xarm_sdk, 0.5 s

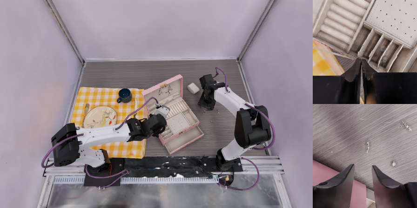R 310 -250 73, 32 -18 -93, -46 -89 1, 29. L 174 24 104, 57 -37 -73, -54 -84 -1, 0. Camera -168 20 947, 50 1 -87, 0 -100 -1
right.set_servo_cartesian([310.2, -249.5, 72.7, 179.3, -21.7, -26.8])
right.set_gripper_position(285)
left.set_servo_cartesian([173.7, 24.0, 104.3, -179.4, -43.0, -33.3])
left.set_gripper_position(0)

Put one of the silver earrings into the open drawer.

right.set_servo_cartesian([319.7, -258.5, 44.9, 180.1, -15.0, -27.9])
right.set_gripper_position(291)
left.set_servo_cartesian([170.4, 25.9, 98.5, -179.4, -41.9, -33.7])
